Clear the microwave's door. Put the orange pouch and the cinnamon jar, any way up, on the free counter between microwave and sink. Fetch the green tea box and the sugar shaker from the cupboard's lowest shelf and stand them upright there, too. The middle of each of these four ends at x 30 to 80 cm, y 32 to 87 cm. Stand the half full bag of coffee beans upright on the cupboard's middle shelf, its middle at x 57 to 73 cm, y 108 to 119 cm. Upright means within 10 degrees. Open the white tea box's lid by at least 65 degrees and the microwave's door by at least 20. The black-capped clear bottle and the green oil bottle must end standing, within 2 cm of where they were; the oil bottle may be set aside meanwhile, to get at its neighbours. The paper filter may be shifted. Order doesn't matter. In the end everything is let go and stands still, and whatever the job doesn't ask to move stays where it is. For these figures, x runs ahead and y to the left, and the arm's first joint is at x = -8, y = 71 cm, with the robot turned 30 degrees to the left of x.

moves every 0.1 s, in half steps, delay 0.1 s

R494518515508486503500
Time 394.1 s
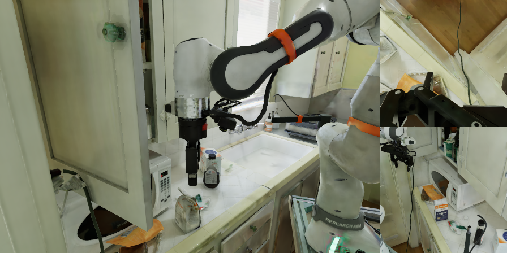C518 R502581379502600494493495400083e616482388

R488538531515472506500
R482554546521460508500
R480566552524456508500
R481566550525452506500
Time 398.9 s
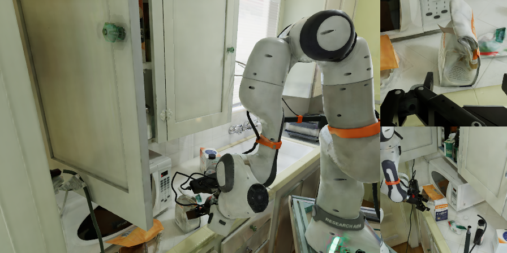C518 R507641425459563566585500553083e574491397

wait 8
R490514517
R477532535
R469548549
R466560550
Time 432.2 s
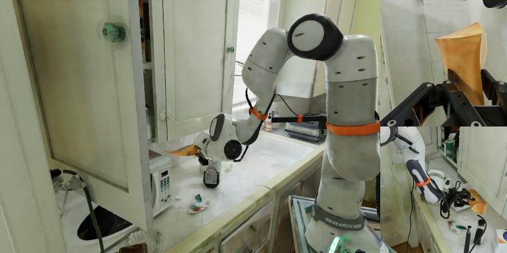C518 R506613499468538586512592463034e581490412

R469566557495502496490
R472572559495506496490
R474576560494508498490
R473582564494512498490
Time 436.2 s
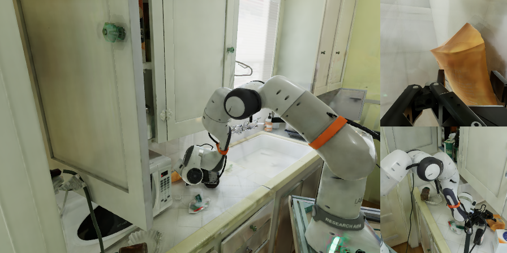C518 R492662536486543589511590458058e551536439

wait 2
R504492471
R507486443
R511474417503502502500
R516458400506504505500
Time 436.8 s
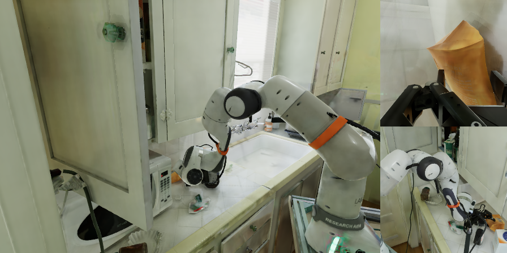C518 R491662531485544588512590458058e550535437

R520454421506506505500
R521422461518512513500
R525392503530518520500
R521372535540522527500
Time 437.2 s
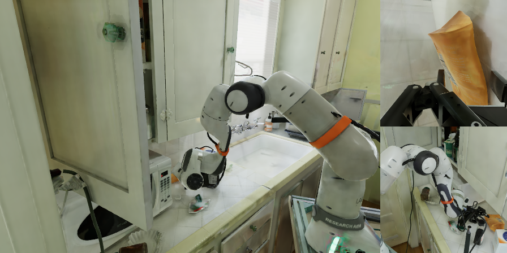C518 R489655525484537592508593464058e549530433

R517368552543520529500
R510388561537516527500
R503410567533510526500
R493426574530506524500
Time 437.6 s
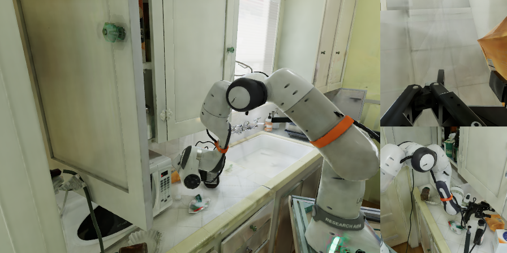C518 R490640533487519597495598480058e549528431

R491448557523502519500
R483464564520498517500
R480474572520498517500
R477474587521496518500
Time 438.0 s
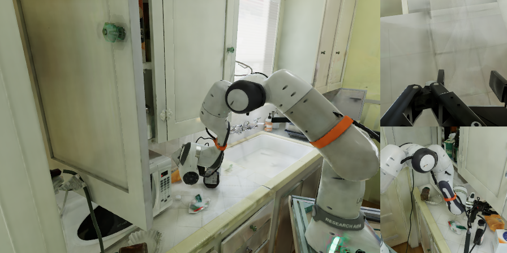C518 R488631543486507599485599491058e549530433

R482482573518498516500
R494486580514508515500
R505488582513518517500
R509488576511520515500
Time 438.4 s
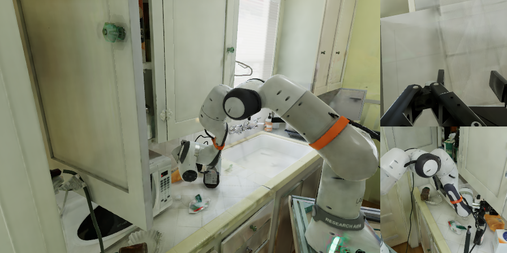C518 R486628555487499599479598498058e549536436

R532500558503532512500
R551512535495544506500
R564518517489552505500
R568520505485556504500
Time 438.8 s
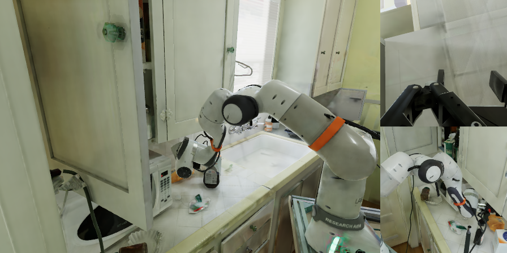C518 R492628562504500600474596501058e549541440

R552516500489542502500
R552516500489538502500
R552518500489538502500
R554518500489538502500
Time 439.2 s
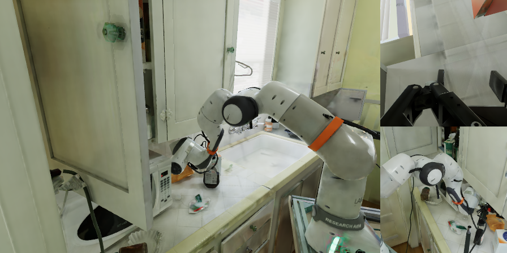C518 R499630563522506597472596500058e550543441

R538516498492530501500
R535514496494526501500
R532514493494524501500
R532514493494524501500
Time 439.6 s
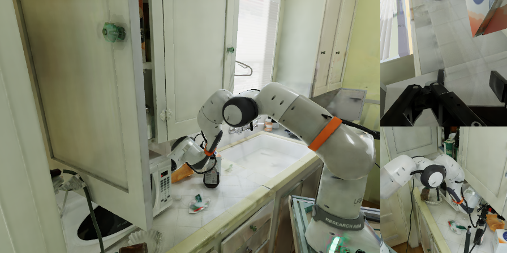C518 R504631563533510594471596500058e550544443

R530514492493524500500
R530514492493524500500
R530514492492522501500
R527512493494520501500
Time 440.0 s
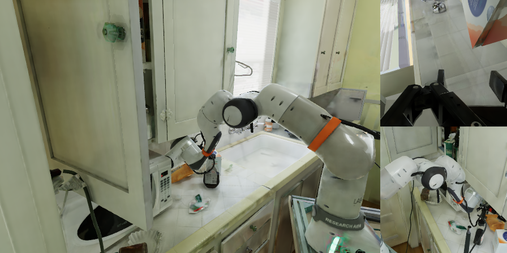C518 R507631564540513591470595500058e551546443

R521510491494516501500
R517510490496514499500
R513510489497512498500
R511510488498510499500
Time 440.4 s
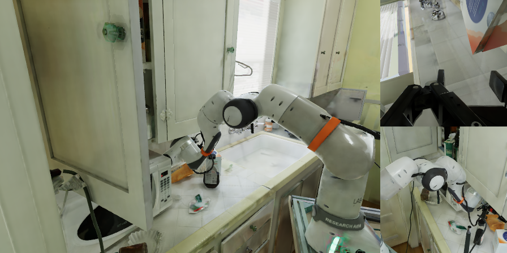C518 R508632564543514589469595500058e551547444

R511510488498510499500
R511508488498510499500
R507506490498508499500
R503504492
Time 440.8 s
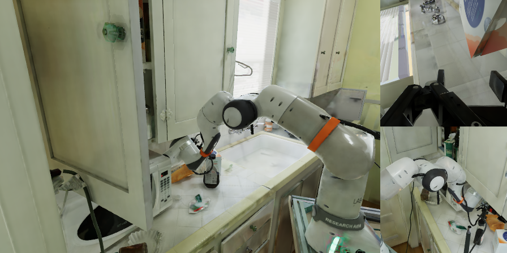C518 R509633563545514588469595500058e551547444

hold
hold
hold
hold
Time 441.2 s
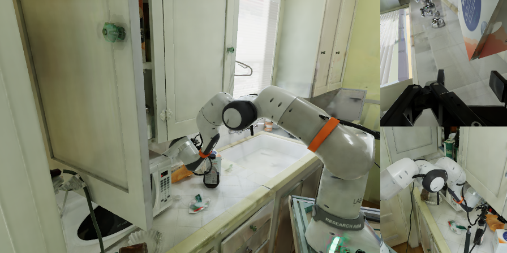C518 R510633563547515587469595501058e551548444

hold
R508498503500504500500
R514498505497508500500
R517498507497510500500
R519500511497510500500
R521502512498510503500
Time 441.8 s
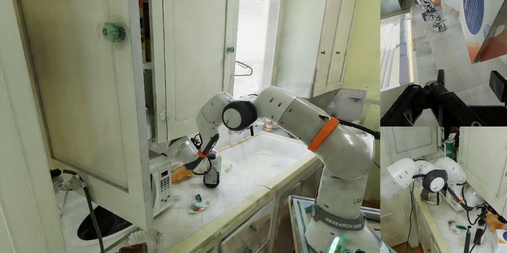C518 R511633563550515585469595501058e551549444

R522504514498510503500
R519504511498510503500
R511504508499506502500
R505504506
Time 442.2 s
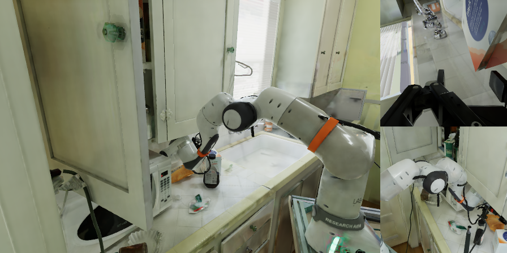C518 R514632564554516582469595502058e551550445

R502504504
R502504504
R502502504
R502502504
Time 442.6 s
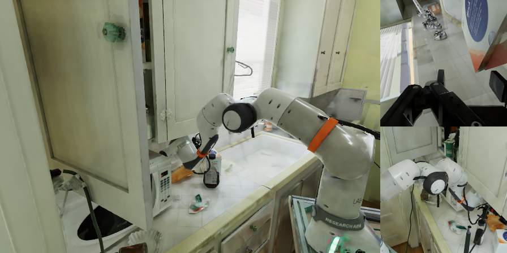C518 R514633564555516582469595502058e551551445

hold
hold
hold
hold
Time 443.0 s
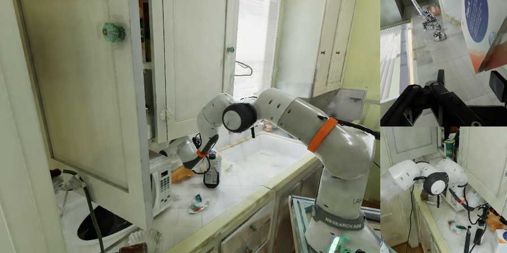C518 R515633565555517582468595502058e551551446

hold
R502498501
R504498501
R508496503
R510496503
R510496503
R512494501
R512492501
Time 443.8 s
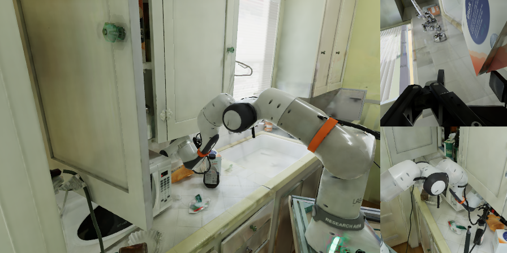C518 R516633565555517581468595502058e552551446

R512492501
R511490498501500498500
R511488498
R511484498502500497500
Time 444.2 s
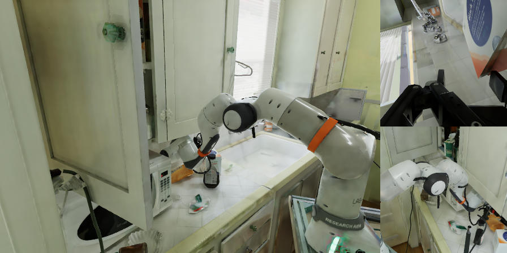C518 R517633566556517581468595502058e552551446

R512482497505500496500
R512476497506502495500
R511474498507502493500
R511466498511502491500
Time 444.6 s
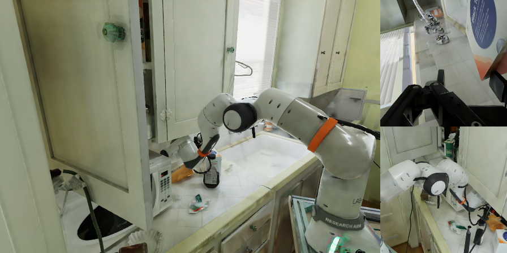C518 R518632566557515580469595504058e552551446

R511460498514504491500
R511456498517506487500
R510454500517506487500
R512458501518506486500
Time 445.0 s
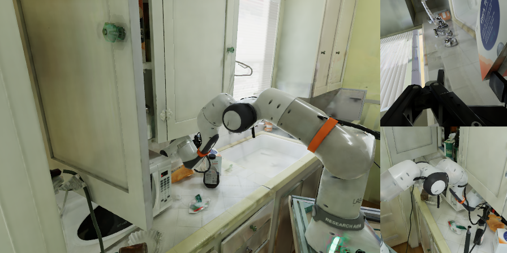C518 R520627565561509579473596510058e551552446

R513462502518506486500
R510464503518506486500
R508466503515504486500
R494468498511502491500
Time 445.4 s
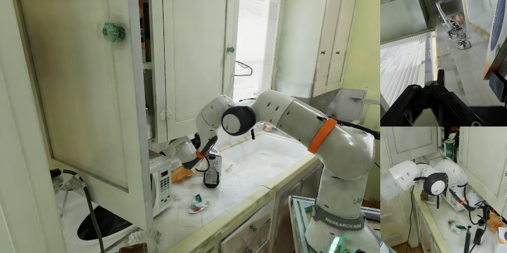C518 R522623565564502577478596516058e550553445

R482470494507500493500
R468472489506498495500
R462474485505498496500
R463496483
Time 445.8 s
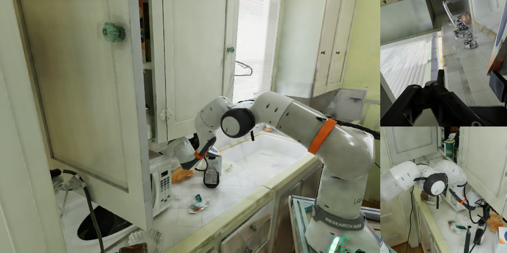C518 R519620564564499576481596518058e549555444

R470514483503500500500
R479518488
R486522492
R489520495
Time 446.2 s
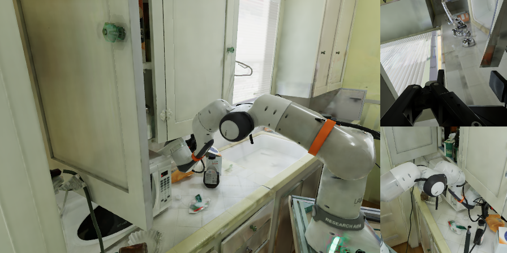C518 R516622562564499576481596518058e548558443

R489518495502502501500
R489516495
R489506495
R492506494
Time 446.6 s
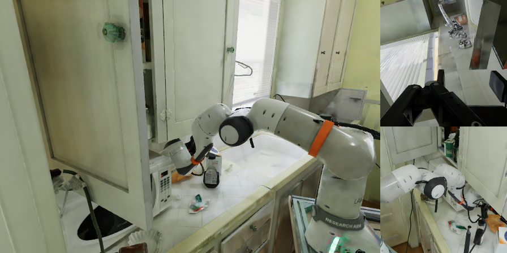C518 R516627561565500576480596517058e548562443

R496506495502500501500
R499508494499502502500
R501508496
R498504496
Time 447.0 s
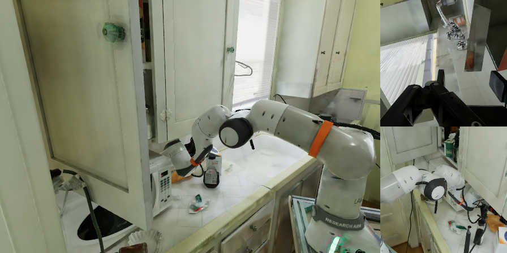C518 R516628561566501575480597517058e548563443

R497500498
R496496499
R496496499
R496496499
R496496499
R496496499
R496496499
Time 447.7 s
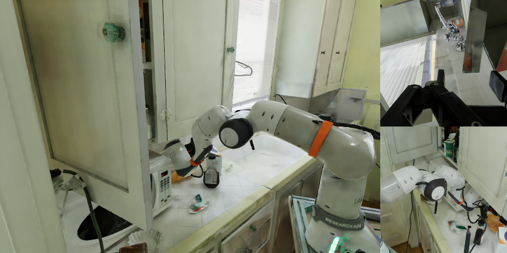C518 R516629561566501575479596517058e548564443

R497498500
hold
hold
hold
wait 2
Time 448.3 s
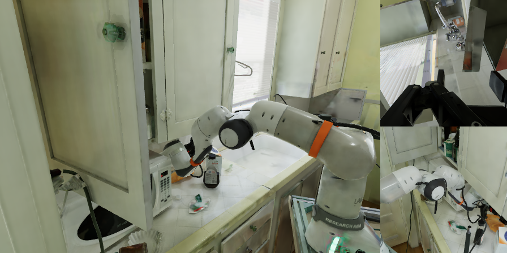C518 R516629561566501575480596517058e548564442

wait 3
R506500502
R514500505
R520502507
R525502506
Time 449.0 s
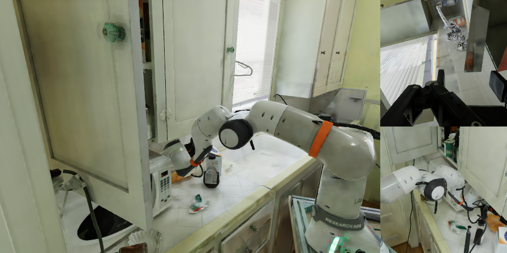C518 R517628561566500575480596518058e548564443

R529504504
R532506501
R533504502
R534500500498498506500
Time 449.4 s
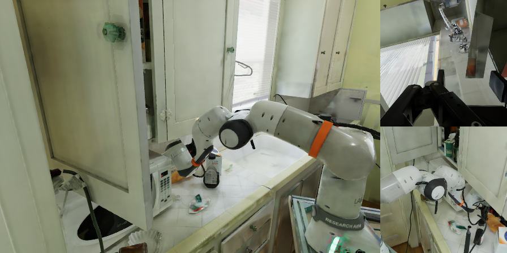C518 R519629562567498574482597518058e548564443

R532496501498498506500
R528494498498496506500
R527484497499500504500
R524474495500502503500
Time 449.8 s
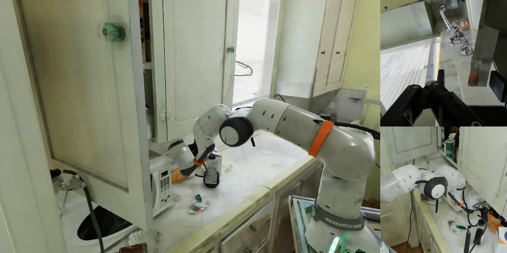C518 R523628562567498574482597519058e548561443

R524464495502506501500
R527456493503510500500
R536450494504514498500
R541448495504516495500
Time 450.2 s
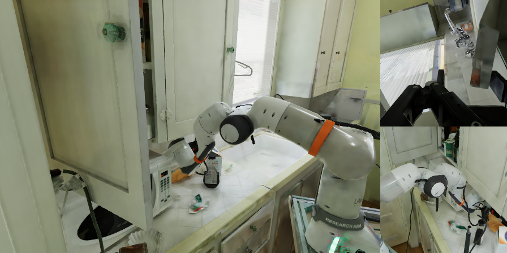C518 R525624562569496572483596522058e548559443

R547448500505516494500
R550452502505516494500
R545462503504514495500
R536474501500512497500
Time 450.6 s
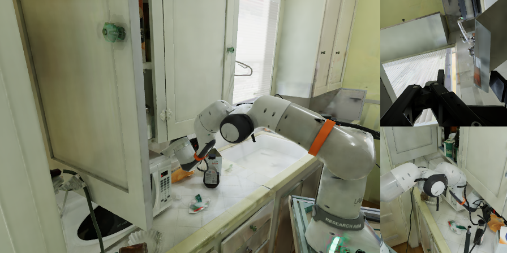C518 R532616563575490565489596527058e549558444

R529482501500510497500
R526484502500508500500
R526486502500506500500
R526486502500506500500
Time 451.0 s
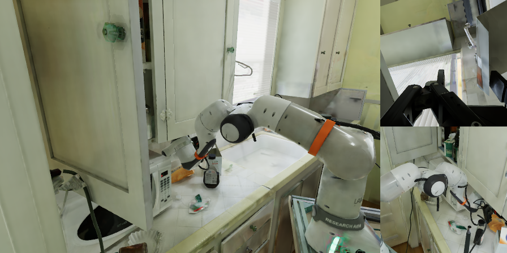C518 R535614563577489563491596528058e549558445

R522488501
R516492499
R511494498
R510494500
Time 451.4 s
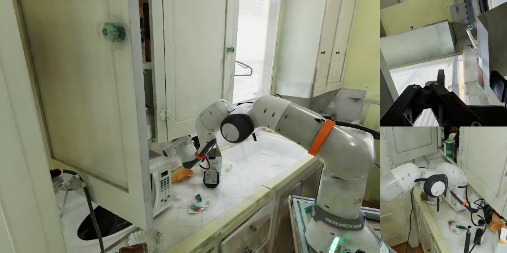C518 R536614563578488561492595529058e550558445

R508494499
R510494500
R508494499
R507496497
R504496498
R501498496
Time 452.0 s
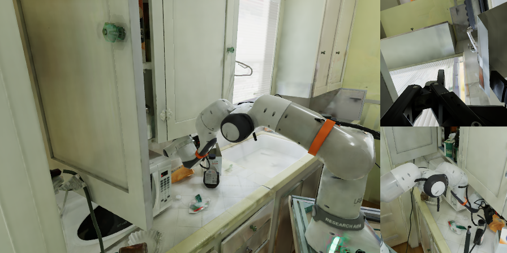C518 R537613564579488561492596529058e550557445

R500498497
hold
hold
hold
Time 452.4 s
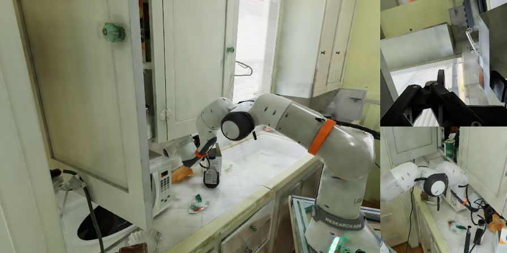C518 R537613563579490561491596528058e550556445

hold
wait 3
R484504498
R470508493
R446512496501492498500
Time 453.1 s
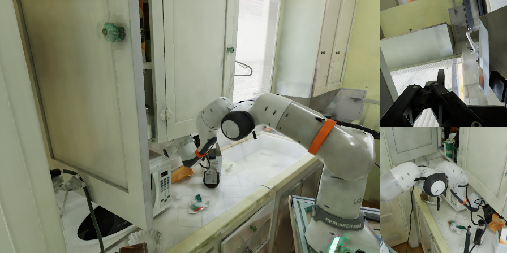C518 R537613563579490561491596527058e550556445

R428514497502484497500
R410510504505470494500
R402510513504458491500
R403502518505452486500
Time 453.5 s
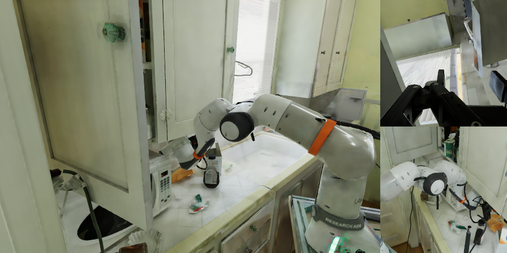C518 R525613562571488570490596526058e548556442

R413494518507448483500
R420486518510448483500
R424482516510448483500
R425480515512448484500
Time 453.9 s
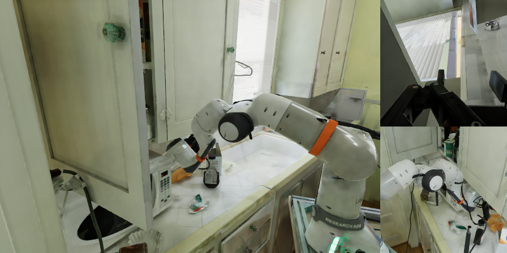C518 R511613564549480585491596528058e546554439

R425478512512448484500
R423478511513446485500
R421480507512446487500
R422484495511446491500
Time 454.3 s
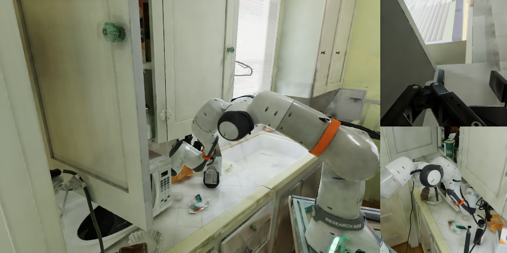C518 R499610566524470593491594532058e544551436

R423488484509446494500
R429496458503446500500
R437504437496448502500
R456502441493462503500
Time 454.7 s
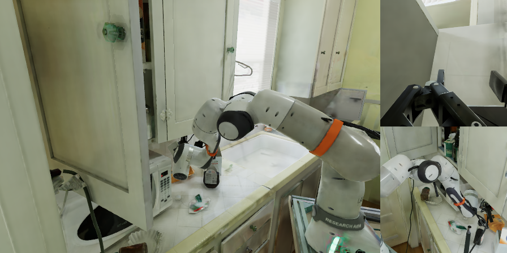C518 R489609563501467594485593533058e543548433

R474506430488470506500
R486508423483474510500
R491512414477474511500
R497506436483480507500
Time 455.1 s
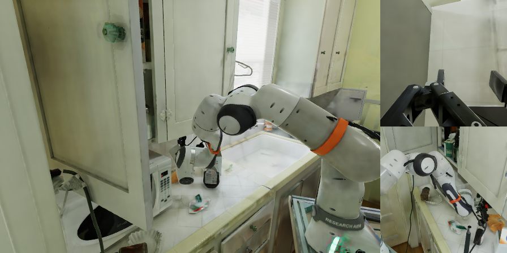C518 R484612553486471595477594525058e542541427

R504508434480484508500
R509510430479488509500
R512516419475488511500
R508510434480490508500
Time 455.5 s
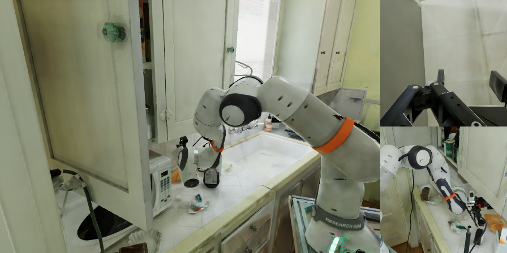C518 R484616540479481596471595512058e543532421

R509508430479492509500
R512510429476494510500
R513514421473494510500
R510506438477496508500
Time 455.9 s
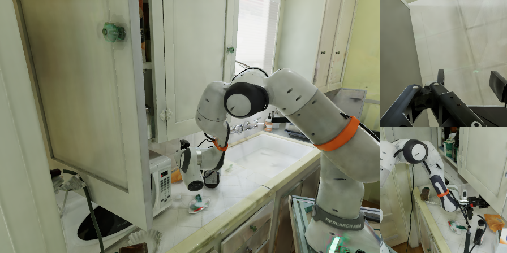C518 R485620528476491597467594500058e545524417

R513504435477496508500
R515504432474498508500
R516508423470498508500
R515502442475500507500
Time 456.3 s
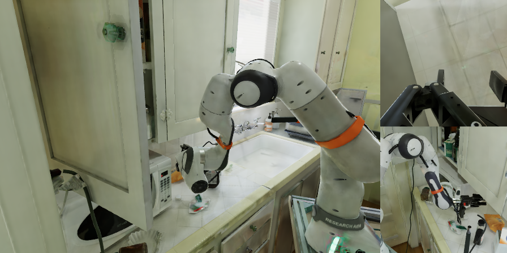C518 R485623516473503596464593487058e548517414

R517498439474502506500
R520500435472504504500
R521504424468504504500
R517498446475506504500
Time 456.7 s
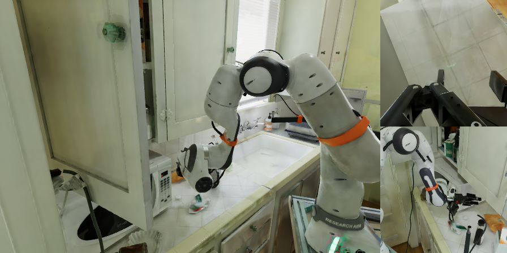C518 R487625504471516594464589473058e553510411

R517494443473506503500
R517496439470506500500
R518496434467506498500
R518492424464506496507
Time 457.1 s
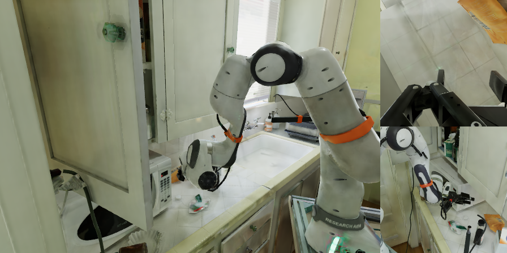C518 R488627492470530591463584460058e560503409

R518488421462506495507
R515484432467506494505
R515482432464506491500
R514484429463506490500
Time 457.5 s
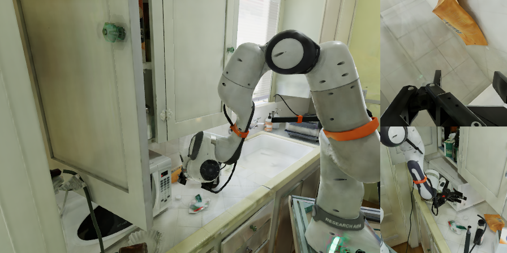C518 R490627480471545584465577447065e566497406

R512484442467504491500
R509482440466504493518
R508486434463502493518
R507486443466504493516
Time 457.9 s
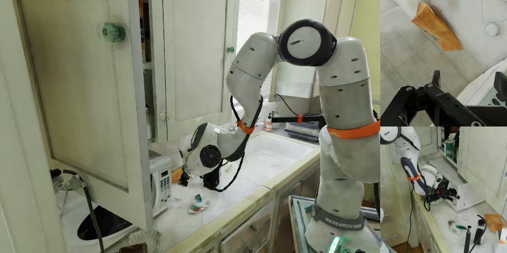C518 R492626467474561575469568433072e574492405

R499488440465500494507
R494490436465498494500
R490492439466498495500
R485494435468496497500
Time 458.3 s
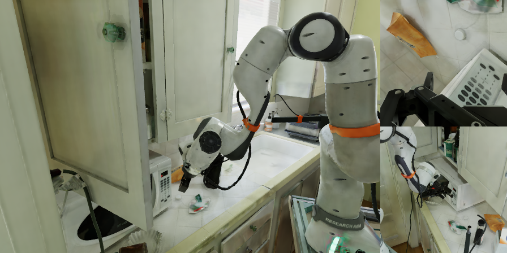C518 R492626453475576560473554420083e579489403

R478498432468492499500
R473500428467490501500
R466504431468488499500
R459508433470488500500
